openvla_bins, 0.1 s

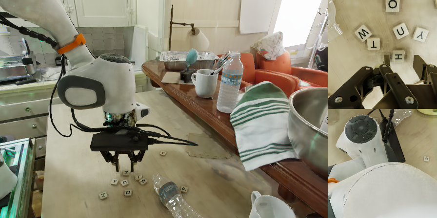R -122 185 616, -2 89 46, -100 1 -6, 42. Camera 474, 3 -89 -46

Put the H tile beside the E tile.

128 129 128 128 128 128 118
